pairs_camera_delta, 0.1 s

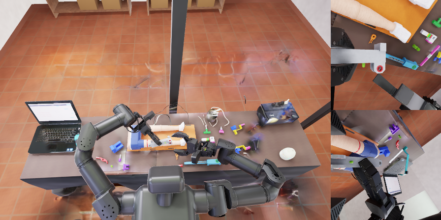R 36 212 1160, -89 -5 45, -14 -92 -38, 108. L -41 216 1192, 60 68 42, 25 33 -91, 27. Camera 1339, 0 -54 -84

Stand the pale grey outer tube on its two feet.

R: position x=-2 y=-1 z=+21 rotation rx=+0.0 ry=-0.1 rz=+0.2 | L: position x=+0 y=+0 z=+0 grip=-11
